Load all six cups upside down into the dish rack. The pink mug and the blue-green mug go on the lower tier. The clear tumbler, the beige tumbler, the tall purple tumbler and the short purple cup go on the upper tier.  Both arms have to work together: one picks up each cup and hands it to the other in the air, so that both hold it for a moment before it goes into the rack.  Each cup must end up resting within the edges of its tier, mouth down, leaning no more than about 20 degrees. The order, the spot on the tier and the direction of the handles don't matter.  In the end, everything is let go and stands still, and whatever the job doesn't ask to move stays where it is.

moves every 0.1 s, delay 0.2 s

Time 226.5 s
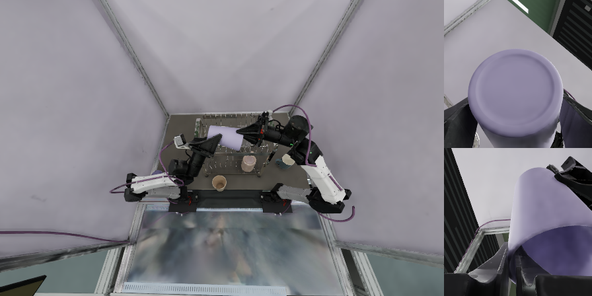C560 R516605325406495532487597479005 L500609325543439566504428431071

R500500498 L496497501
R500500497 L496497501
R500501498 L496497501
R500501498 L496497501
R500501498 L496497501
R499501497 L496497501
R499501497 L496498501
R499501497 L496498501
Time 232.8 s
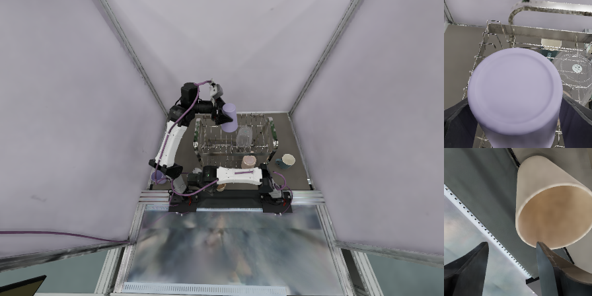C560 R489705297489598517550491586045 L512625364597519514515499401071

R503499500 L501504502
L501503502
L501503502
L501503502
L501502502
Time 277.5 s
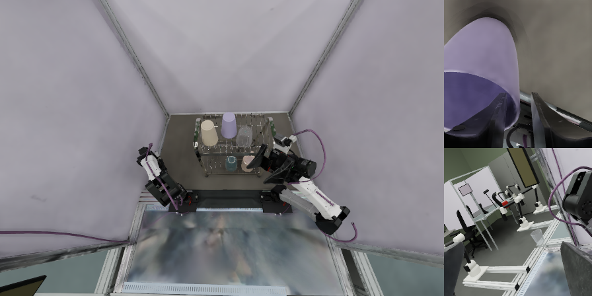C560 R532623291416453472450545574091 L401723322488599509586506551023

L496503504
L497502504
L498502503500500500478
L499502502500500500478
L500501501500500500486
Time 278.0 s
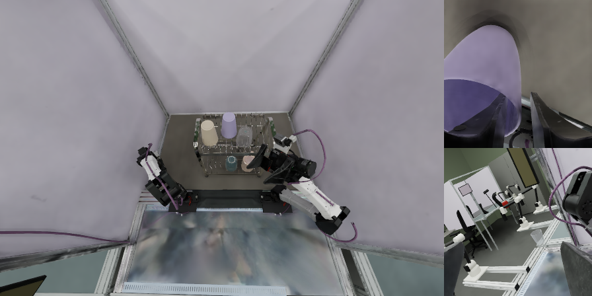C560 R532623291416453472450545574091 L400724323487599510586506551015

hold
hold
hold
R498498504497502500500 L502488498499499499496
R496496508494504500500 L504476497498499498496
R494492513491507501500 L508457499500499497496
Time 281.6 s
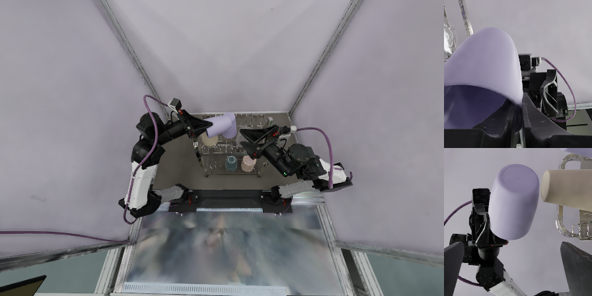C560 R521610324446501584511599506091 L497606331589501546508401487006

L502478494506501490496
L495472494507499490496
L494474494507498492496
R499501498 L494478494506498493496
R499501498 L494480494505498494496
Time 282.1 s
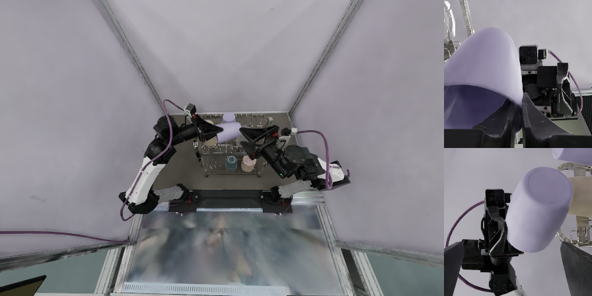C560 R522611324450503587511599503091 L502609331591499540504401488006

R498501498 L494481494505499494496
R497501498 L495485495504499495496
R496502498 L497490497502500497496
R497502498 L499496500
R498501498
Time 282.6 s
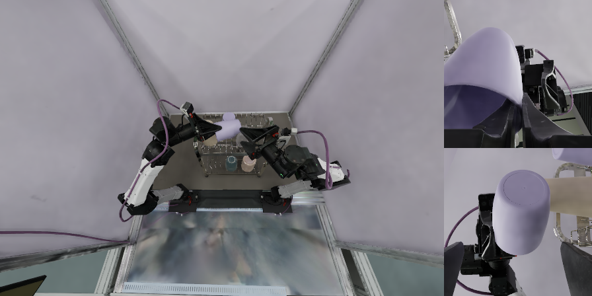C560 R522611324450503587511599503091 L500604329591491542498401483006

R498501499 L501502501
L501502501
L501502501
L501502501
L501502501
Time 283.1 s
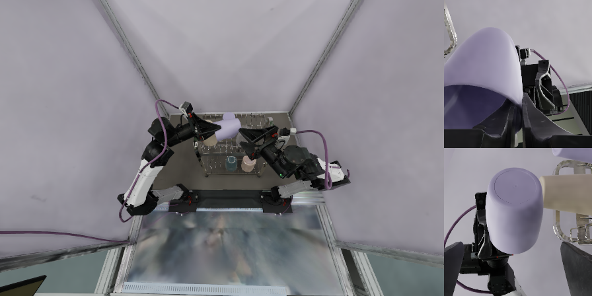C560 R521611324449503586511599503091 L500603329591491542498401483006

hold
hold
hold
hold
hold
hold
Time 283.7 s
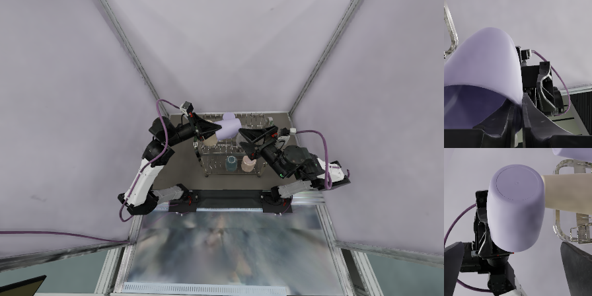C560 R521611324449503586511599503091 L501604330591491542498401484006

hold
hold
hold
hold
hold
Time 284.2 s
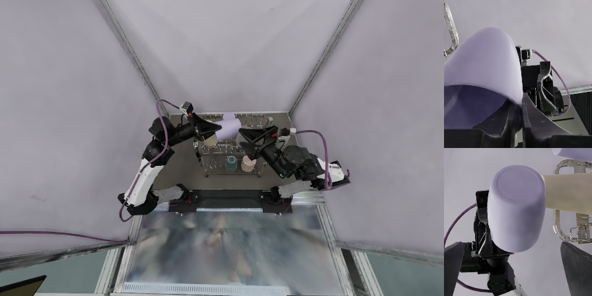C560 R521611324449503586511599503091 L501604330591492542498401484006

R497500504500497500500
R493500507499495501500
R492501516499493502500
R490502521498492503500
R488501523498493504500
R483500520498493504500
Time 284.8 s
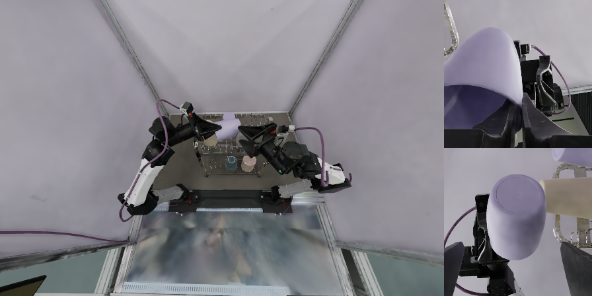C560 R520612330449504586512599503091 L501604330591492542498401484006

R480497518499493504500
R478497519499495503500
R479498517499496503500
R484495513500497504500
R493489506500498505500
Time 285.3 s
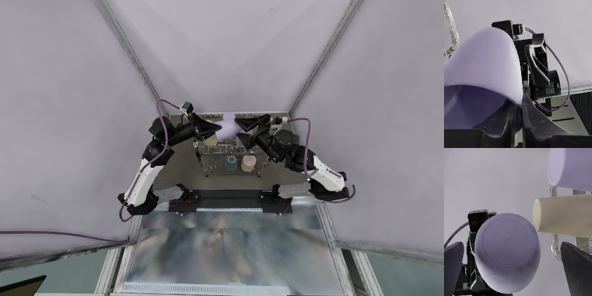C560 R516615340447506584513599501091 L501604330591492542498401484006

R500486501501498506500
R502486499501499505460
R503486500501500505460
R504488501501500504460 L500497500
R504493501500501502460 L499494500503499498496
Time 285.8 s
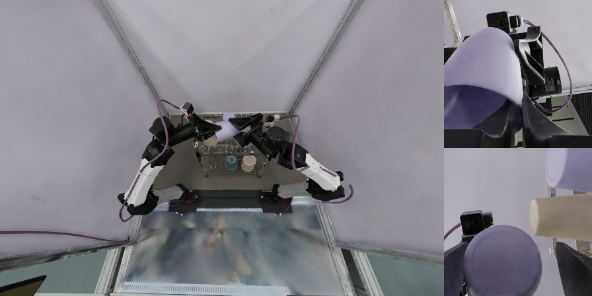C560 R512615341444505583511599501067 L501605330591494541500401486006

R504493501500501502460 L499494500503499498496
R504493501500501502460 L499494500503499498496
R504494501 L499495500
R504495501 L499496501
R504496501 L499497501
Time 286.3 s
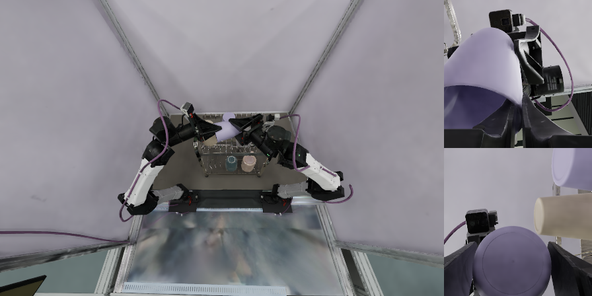C560 R512614341444505582511599501066 L501605330591493541499401486006

R504496501 L499497501
R504496501 L499498501
R504496501 L499498501
R504497501
R503497501
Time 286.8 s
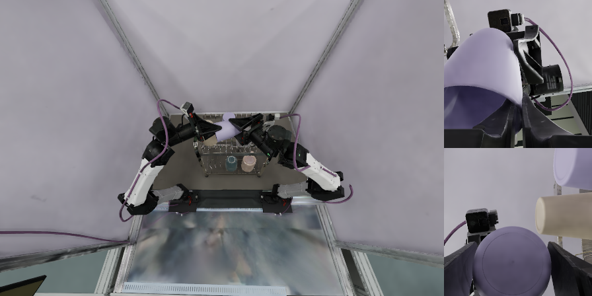C560 R512614341443505582510599501066 L501604330591492541499401485006

R503498501
R503498501
R503498501
R503498501
R503498501
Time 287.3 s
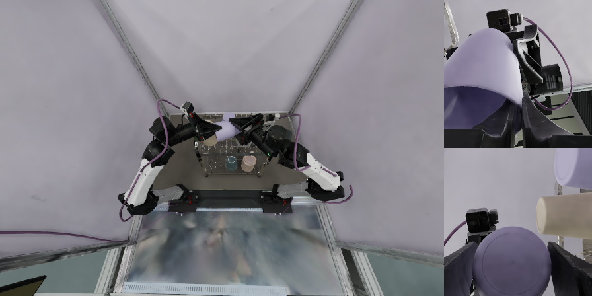C560 R512613341443505582510599501066 L501604330591492541498401484006

R503499501
R503499501
R502499501
R502499501
R502499501
R502499501
R502499501
R502499501
R502499501
R502499501
R502499501
R502499500 L499500499499500501532
L499500499499500501532
L500501498499501501527
R488505496501495497490 L504508499497503503500
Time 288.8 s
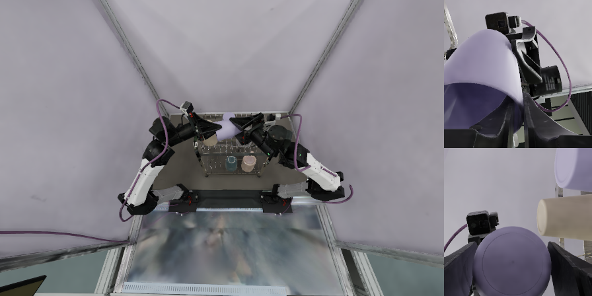C560 R516612342448503585506600500066 L500602330590489543496402481034

R478511496500493494490 L508512503495503504500
R477512496500493494490 L509514504495503505500
R483509495501494495490 L507512503495503504500
R489505495501495497490 L495511495496504504500
R497499494502496499490 L482507485497506502500
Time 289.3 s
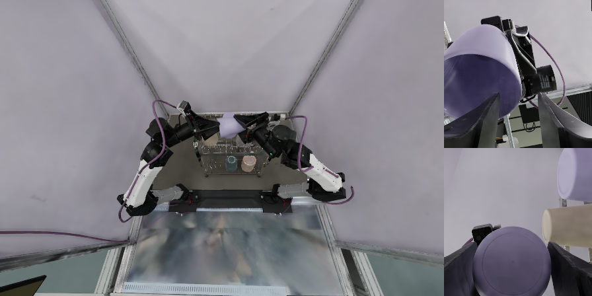C560 R514613343448505585508600499066 L500602330590489543497402482036

R501498496 L467503478499506501500
R502498497 L458500471500506499500
R506495499505496494490 L458503472500506500500
R509492501509492488490 L464509478499507500500
R517484506515488481490 L473515490496506502540
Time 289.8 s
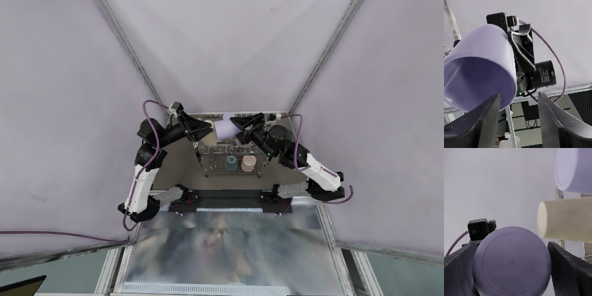C560 R513613341444504583509600502066 L487601327589489545498402479036

R526477510520487477490 L477517498496506502540
R528476510523485474490 L482515504495504502540
R525482508524484471490 L485512503497503501518
R521491508524483469490 L493507497498504501514
R519496509524483468490 L499506495499505500505
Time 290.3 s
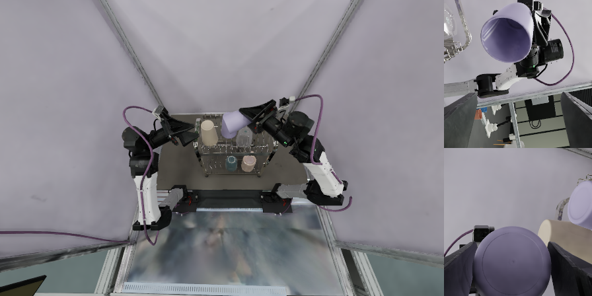C560 R526601347438496578528592527066 L476604327587491548501402481087

R518502512524482468490 L501505496498504500500
R518504514525482468490 L501505498498502499500
R518511519525482469490 L500506501497501499500
R518515521524481469490 L500505502497501499500
R517523525524480470490 L500505503
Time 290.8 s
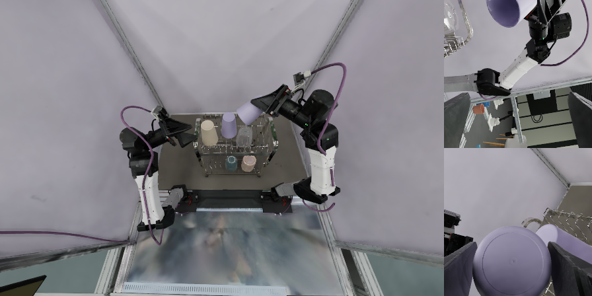C560 R537596357428496569551564557066 L476605325589491545501402479092

R516525527524480470490 L500503503
R513535526522480472490 L500502502
R512538523521480473490
R506547513516480475490
R500549503513481476490
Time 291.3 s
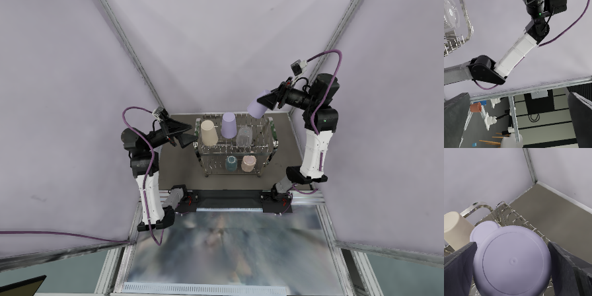C560 R544604370416505554553524581066 L476606326589492544500402482092

R495555491506483477490
R495558484501486478490
R496552483497490484490
R498546487494494488490
R502529489495498493490
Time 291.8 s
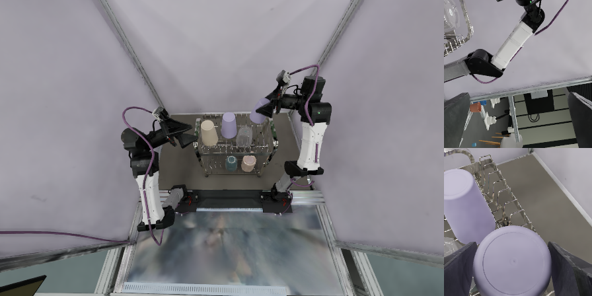C560 R543620370410522539540501592066 L476606326589492544500402482092

R503510490499500496490
R503502491
R503502493
R502504494496502499490
R502505495496502499490
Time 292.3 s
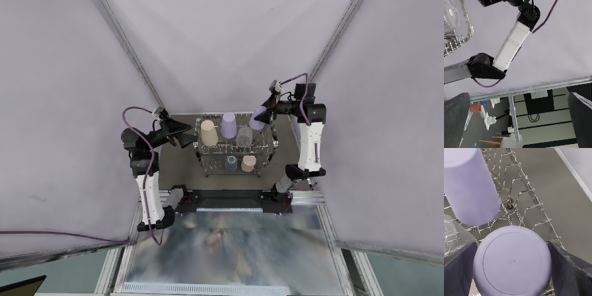C560 R543626369411527536537500593066 L476606326589492544500402482092

R502505495496501499490
R502503495496501500490
R501502497
hold
hold
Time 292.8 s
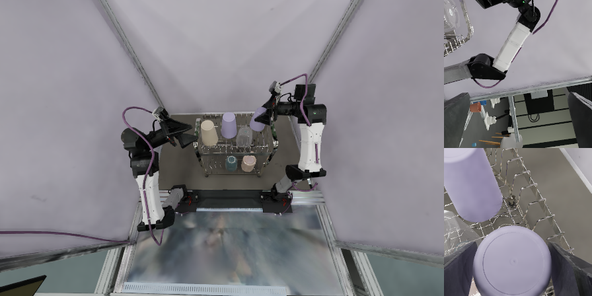C560 R543628368411529536538502592066 L476606326589492544500402482092

hold
R500502501501500500490
R500505502502500500490
R500514502
R500519504504500501490
R500519505504500501490
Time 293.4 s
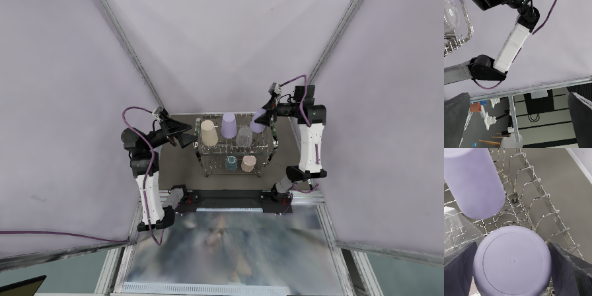C560 R543630366411530535538505592066 L476606326589492544500402482092

R499516507506500501490
R499509509506500501490
R499509508504500501490
R500505508503500501490
R500505508
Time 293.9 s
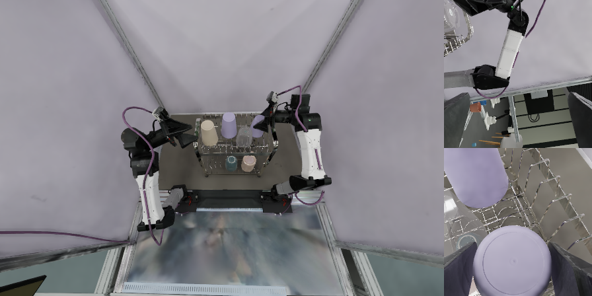C560 R543638365411529535538503592066 L476606326589492544500402482092

R500505509
R500505508
R500505508499500500521
R500505508499500500521
R500505507499500500520
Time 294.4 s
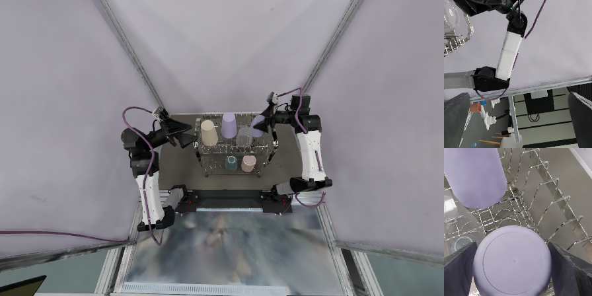C560 R543638365411528536538502592067 L476606326589492544500402482092

R500505507
R500504505
R500501503
hold
R507495493499499500500
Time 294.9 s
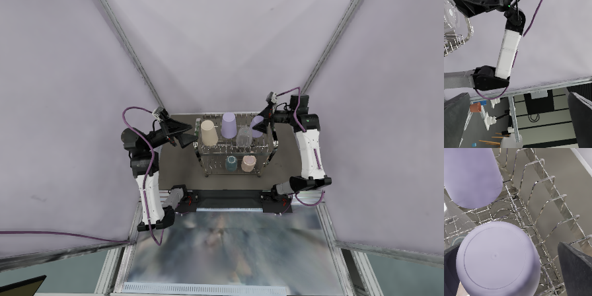C560 R543639367411529536538503592086 L476606326589492544500402482092

R514492487498498500500
R524485482
R528478476499496501500
R526475476501497503500
R521476477501497504500
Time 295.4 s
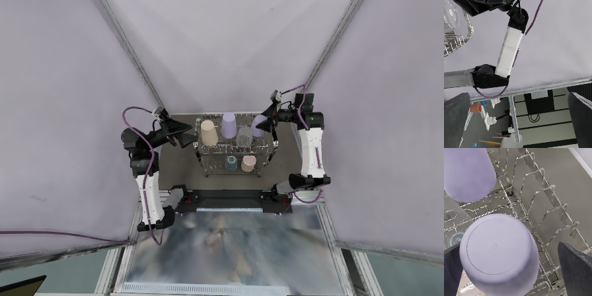C560 R551635367413529539541502591086 L476606326589492544500402482092

R517476479502500507506
R517471482504503509506
R510479484503502508505
R501483484502500505500
R493487484502497504500
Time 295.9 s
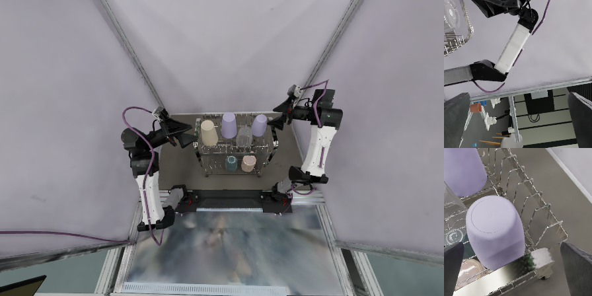C560 R562627366414523546548501588091 L476606326589492544500402482092

R492491487501497503500
R493492488501497502500
R493493488501497502500
R494494489
R495495491
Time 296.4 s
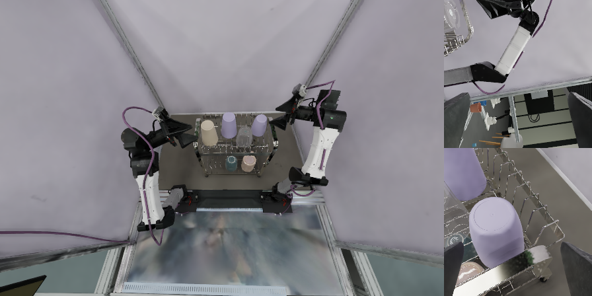C560 R562625364414520546547500588091 L476606326589492544500402482092

R497497493
R498500497
R499502500
R500502501
R500502501
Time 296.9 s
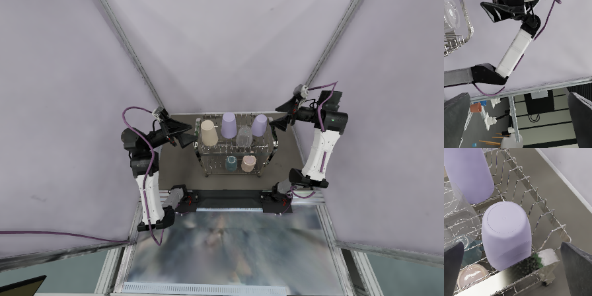C560 R561624362413519545545500589091 L476606326589492544500402482092

R501502502
R501501502
R501501502
R501501502
R501501502
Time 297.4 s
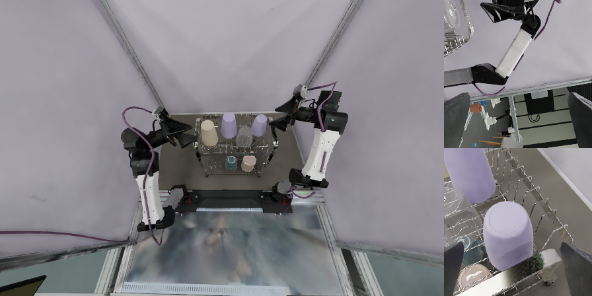C560 R560624361412519544545501589091 L476606326589492544500402482092

R501501503
R501501502
R501501502
R501501502
hold
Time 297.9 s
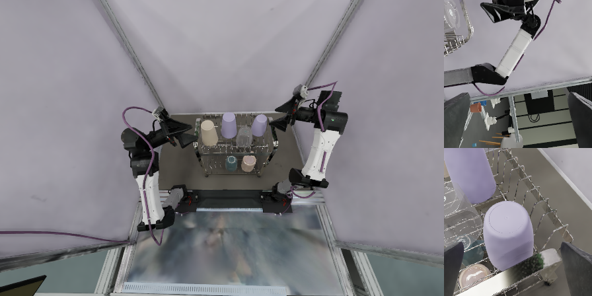C560 R560624362412519544545501589091 L476606326589492544500402482092

hold
hold
hold
hold
hold
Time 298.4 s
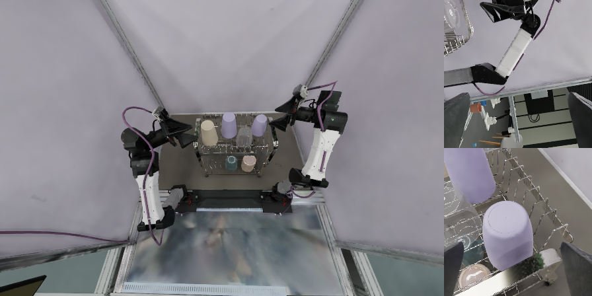C560 R561624362412519544545501589091 L476606326589492544500402482092

hold
hold
hold
hold
hold
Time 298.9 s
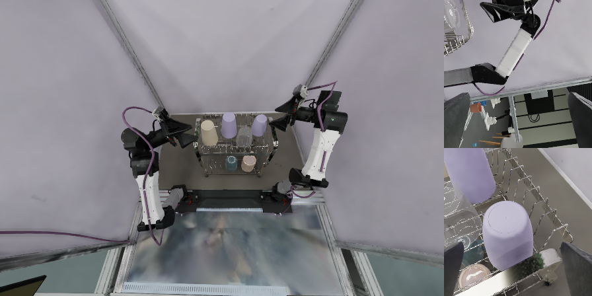C560 R561624362412519544545501589091 L476606326589492544500402482092

done
